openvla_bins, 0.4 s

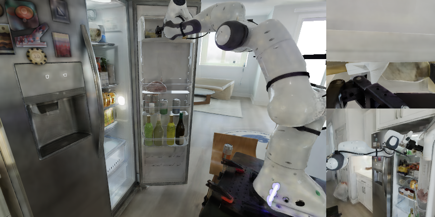R 7 -524 1160, -22 13 97, -97 5 -23, 88. Camera 1342, 2 -95 -30

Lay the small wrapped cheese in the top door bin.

128 128 128 128 128 128 254
